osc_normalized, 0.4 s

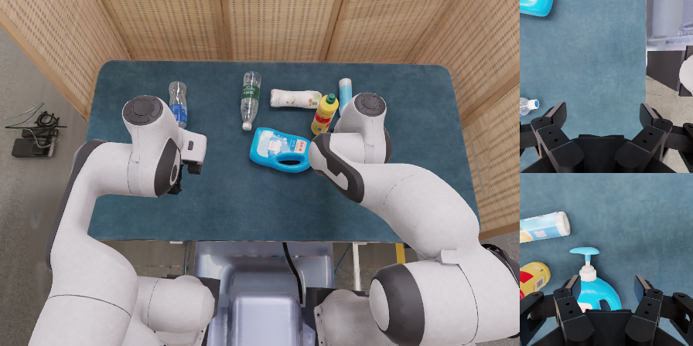R 461 -178 164, 1 2 -100, -99 12 0, 62. L 326 254 295, -2 0 -100, -100 1 2, 85. Camera 57 32 1156, 31 2 -95, 9 -100 1

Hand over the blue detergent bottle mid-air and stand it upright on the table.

[0.095, 0.047, -0.134, 0.004, -0.001, 0.001, -0.46, 0.000, 0.000, 0.000, 0.000, 0.000, 0.000, -1.00]
